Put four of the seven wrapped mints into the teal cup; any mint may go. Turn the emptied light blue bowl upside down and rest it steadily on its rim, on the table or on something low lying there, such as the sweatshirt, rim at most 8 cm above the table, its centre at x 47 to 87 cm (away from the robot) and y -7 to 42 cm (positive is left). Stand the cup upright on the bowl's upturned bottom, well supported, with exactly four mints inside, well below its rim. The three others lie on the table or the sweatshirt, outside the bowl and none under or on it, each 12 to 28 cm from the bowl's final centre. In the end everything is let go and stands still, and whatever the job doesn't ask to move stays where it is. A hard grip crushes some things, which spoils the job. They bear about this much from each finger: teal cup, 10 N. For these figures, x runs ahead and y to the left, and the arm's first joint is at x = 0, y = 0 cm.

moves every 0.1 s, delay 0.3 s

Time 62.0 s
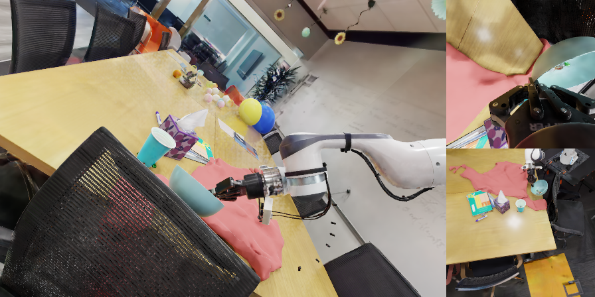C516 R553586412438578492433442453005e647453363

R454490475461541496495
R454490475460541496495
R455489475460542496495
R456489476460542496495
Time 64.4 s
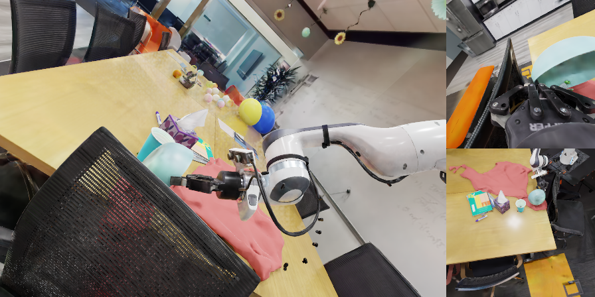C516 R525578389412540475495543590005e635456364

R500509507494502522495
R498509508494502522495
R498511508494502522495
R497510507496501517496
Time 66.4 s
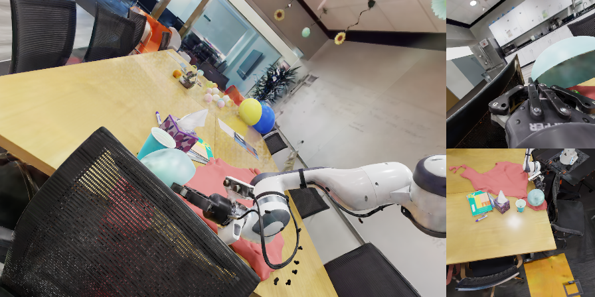C516 R528582391403501476479547586005e646478378

R501500498
R499474497
R498449496
R483434497500502498496
R471428499499505496496
R452452500498508495496
R437478500498509493496
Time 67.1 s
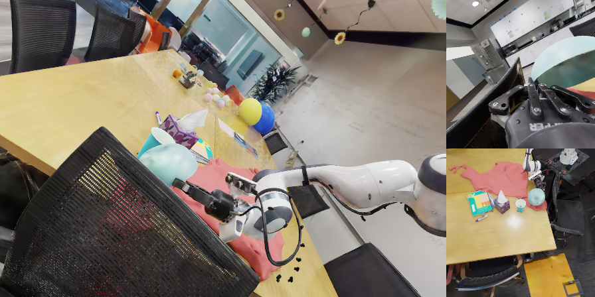C516 R525573391403500475478545586005e645473376

R425500501498510493496
R418512505498510494496
R414516511498511496496
R412520515498512497496
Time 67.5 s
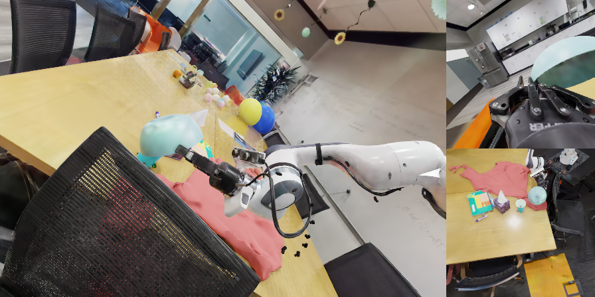C516 R509560391402503482485546588005e639465371

R417530519498512498496
R421539521499512499496
R433552524499511499496
R443562526499510499496
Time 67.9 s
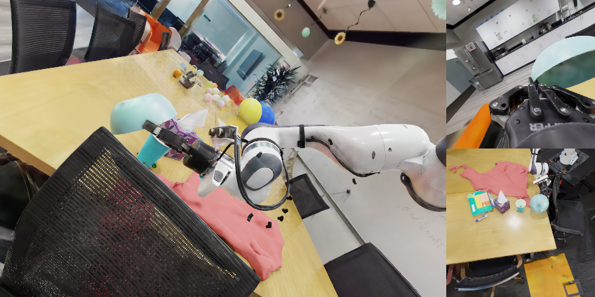C516 R486561392401507489493546588005e625471371

R451569527498509498496
R455571527499508498496
R467560522499507498496
R477549517499506499496
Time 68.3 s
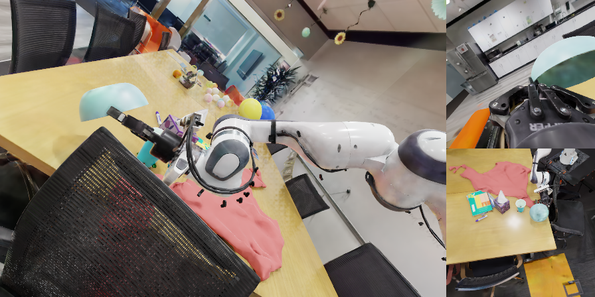C516 R469572395400507494498546589005e612485371

R487535513499504498496
R492524511500503498496
R495517509500503498496
R495513506
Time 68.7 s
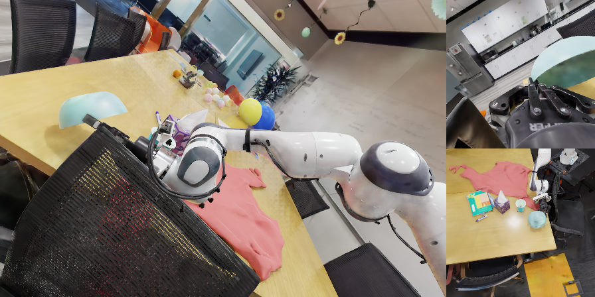C516 R462585398400506498502547588005e605498371

R496512503
R496512502
R496513502
R496513502
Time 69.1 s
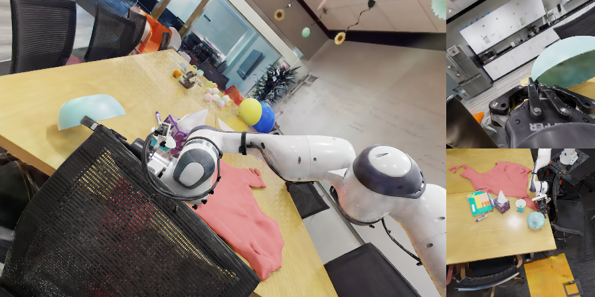C516 R462586400400506500502547588005e604501371

R497511502
R498508502
R499505502
R501504502
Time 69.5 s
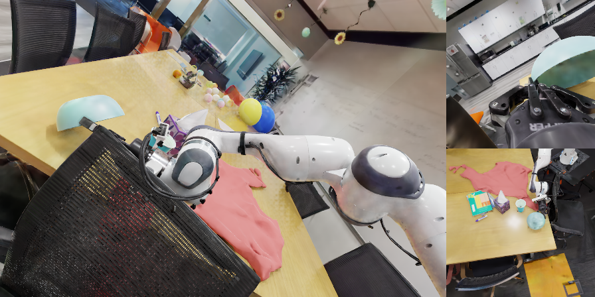C516 R461588400400507500503547588005e604502370

R501503502
R502503501
R501502501
hold
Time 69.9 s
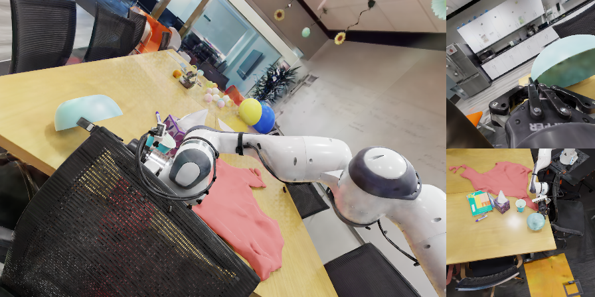C516 R460589400400508501504547588005e603503370

hold
R501501500500500500514
R501501500500500500510
R506508499504499494509
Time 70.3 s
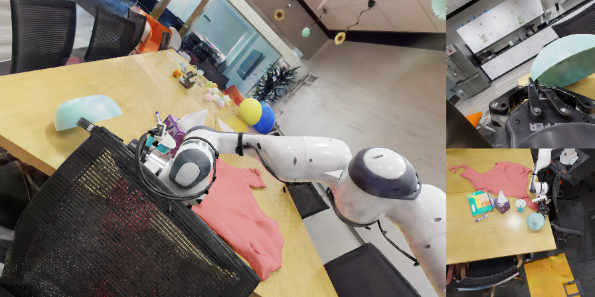C516 R461589401400508501504547588005e603503370

R510512498507498489500
R514514496510497485500
R516513495512496483500
R518512495513495483500
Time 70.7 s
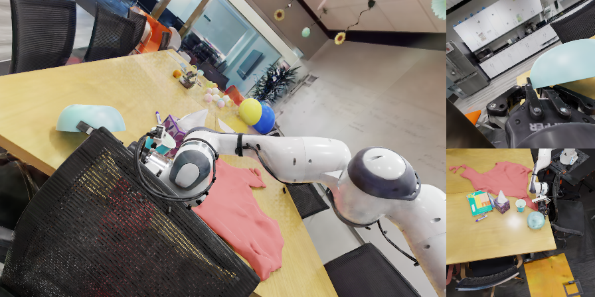C516 R462593401401513502507545589014e602503369

R520512494514494483500
R520514493514493483500
R520516492514492483500
R521517492514491484500
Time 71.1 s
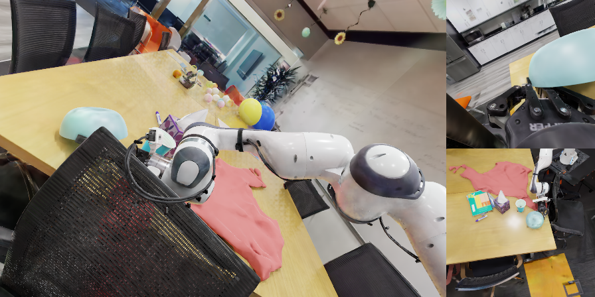C516 R466601401405531502513534593015e600500368

R521517492514490484500
R526511494511492488500
R531504495508493492500
R537496496505495495500
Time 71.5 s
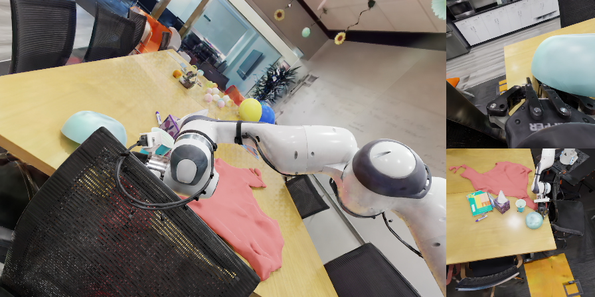C516 R472609400412547502513520597015e597498365

R546495496503496497500
R548479495501497498500
R547463494500497499500
R542445492500497500500
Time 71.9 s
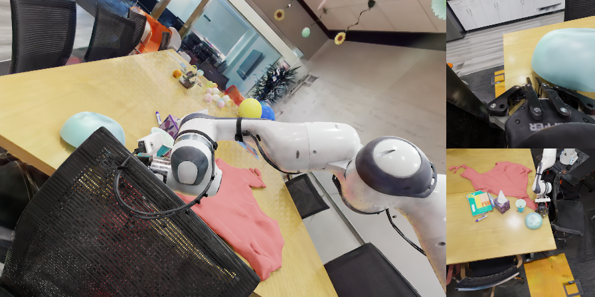C516 R477611400415552502510513599015e598494364

R536430489500497501500
R526441486500496502500
R521459484499496501500
R516478483498497501500
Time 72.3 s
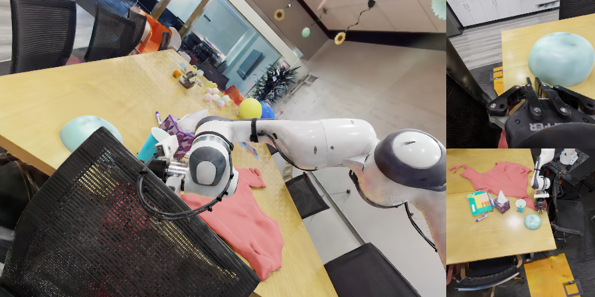C516 R487603403416554503511512599015e603485366

R512489483497497501500
R509492485497498502500
R507491488497498502500
R506491491498499502500
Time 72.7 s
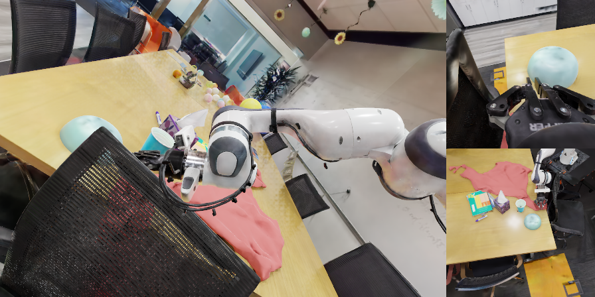C516 R491595401416555503510510599015e607475365

R505492494
R503495495
R501498497
hold
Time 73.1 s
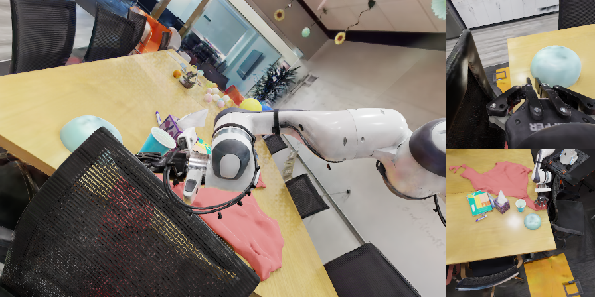C516 R492593399415553501509512599015e609474365

R499502500
R498502501
R498502501
R498502501
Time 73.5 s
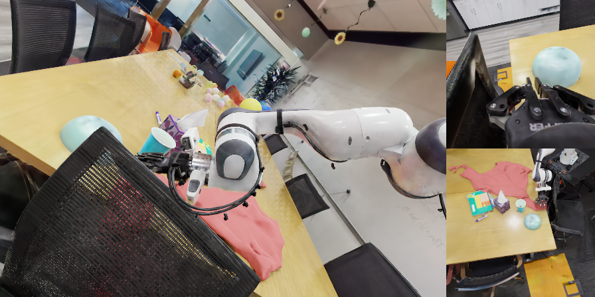C516 R493592398415553500508512599015e610472365

R498502502
R498502502
R498502502
R498502502
R498502502
R515501514501499501507
R531501527502499502507
R547500538503498503511
R558498542503497503506
R562496539502497503512
R562493535502496503507
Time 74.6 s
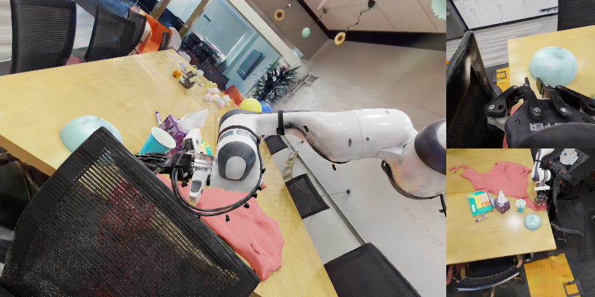C516 R497593404414552501508510599023e613472366

R557492533502496502515
R553493534503495502509
R543495538503495502521
R534498542503495502513
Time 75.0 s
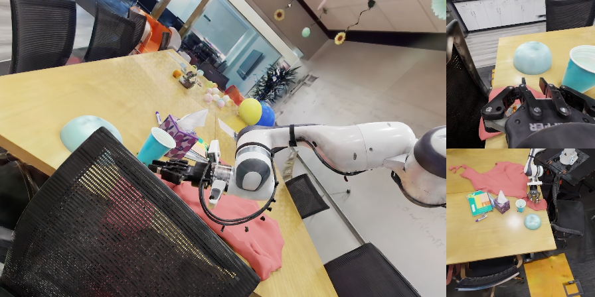C516 R515593419412548502506507600037e622471371

R521501547503496503526
R510505552503496503516
R499511555503496504530
R493516556503497504521
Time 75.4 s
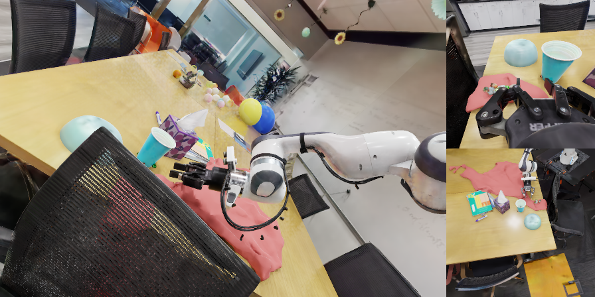C516 R528592432411546501503504600058e628472373

R492517541502498503512
R492515525
R493512512
R495507506
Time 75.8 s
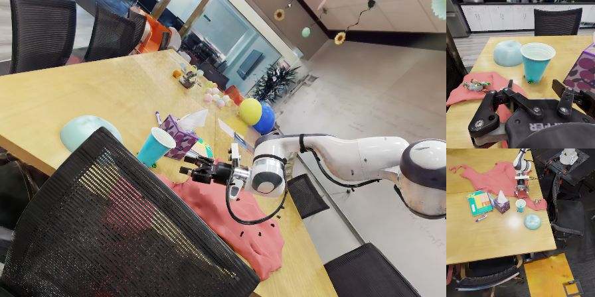C516 R529593447410543500500500600088e629478376

R497504504
R499503503
R501502502
R501502500
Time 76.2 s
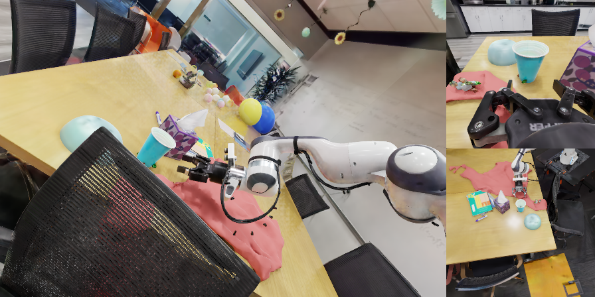C516 R527595449409542500500500600088e628483378

hold
hold
hold
hold
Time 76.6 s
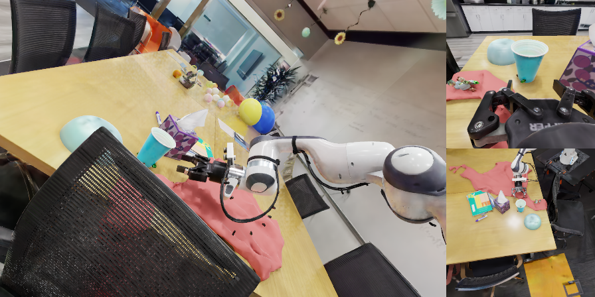C516 R527596450409542499499500600088e627485378

hold
R489506499
R478514498
R468521498
R462527499
R460524502
R459519506
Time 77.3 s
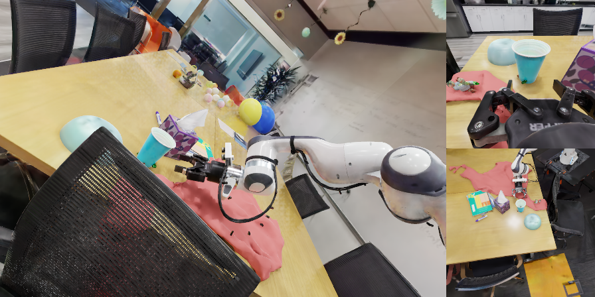C516 R523597448409542498498500600088e625487378

R464511508
R469506509
R476504510
R481503509
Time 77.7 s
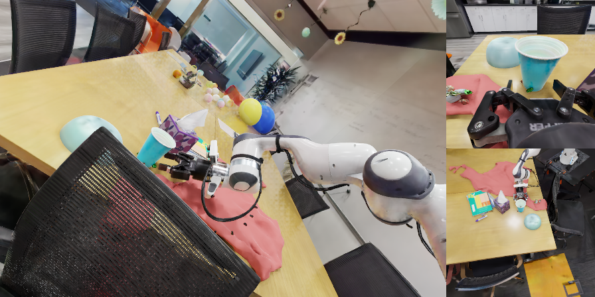C516 R512603447409542497497501600088e619495377

R486503509
R489504508
R493504507
R496503507
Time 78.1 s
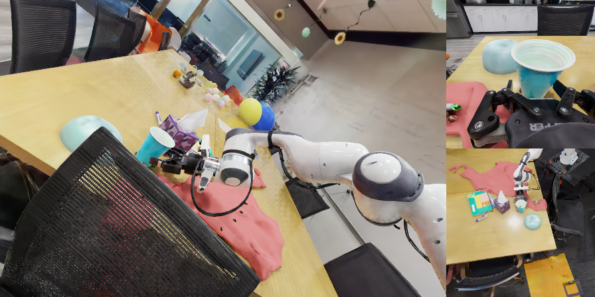C516 R505603447409541497497501600088e615499376

R498503506
R499503506
R499502506
R499502505
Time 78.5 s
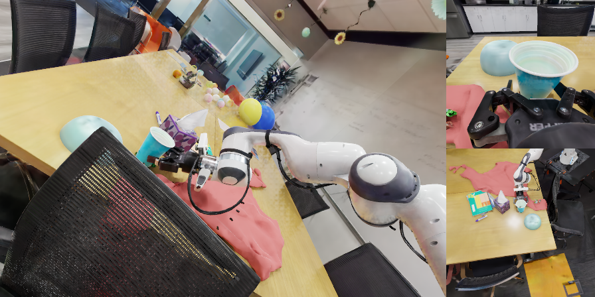C516 R504603448409541497497501600088e614500376

R498502504
R498501502
hold
hold
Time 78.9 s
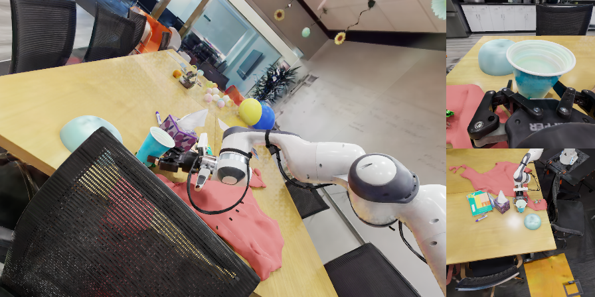C516 R504604449409542499499500600088e614501376

hold
hold
hold
hold
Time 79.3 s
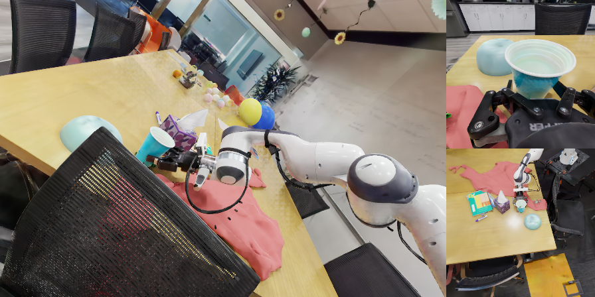C516 R503604449409542499499500600088e613501376

R501499500499499500494
R501499500499499500494
R500492500
R500485499
R501479499
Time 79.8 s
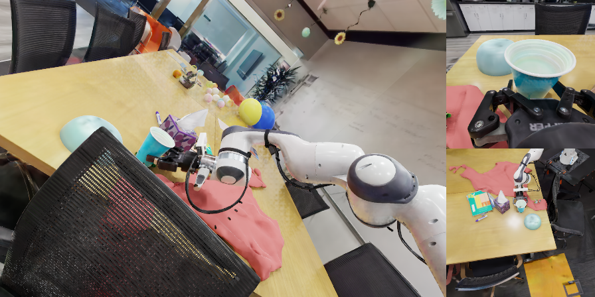C516 R503604449410543499499500600082e613501376

R501473498
R500464495
R498457490
R494450483
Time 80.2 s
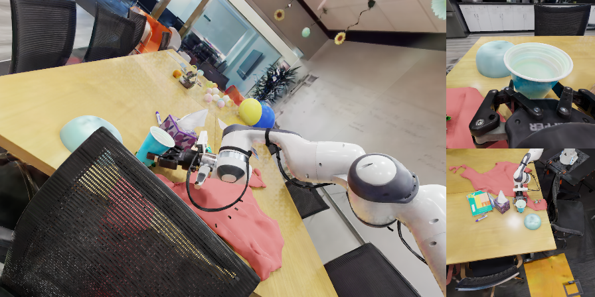C516 R502601451409542499499500600082e613500376

R491445478
R487444474
R484446470500499497500
R478456465500499496500
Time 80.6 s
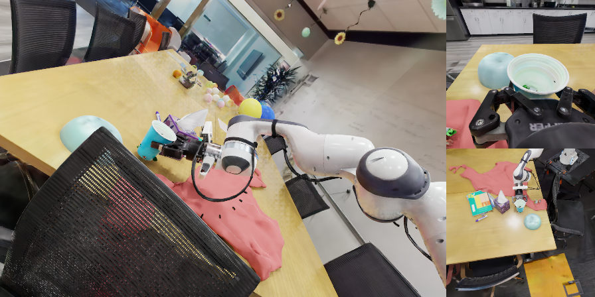C516 R498589450408540499499500600082e613493374

R473466461499500496500
R469482459499500497500
R466493459
R465503460
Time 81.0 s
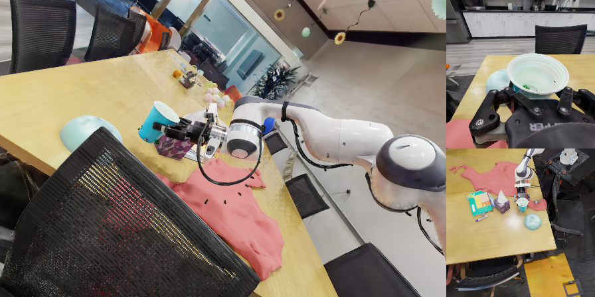C516 R489574444409540499498500600082e611485371

R464508463
R462511466
R459512470
R470509482
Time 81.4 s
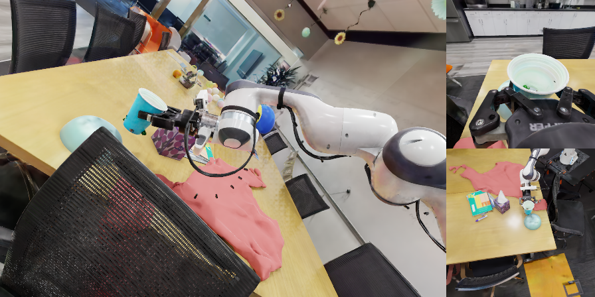C516 R477573432410543497497500600082e605484367

R481505493
R492501502500503501500
R498499507500503502500
R500498506
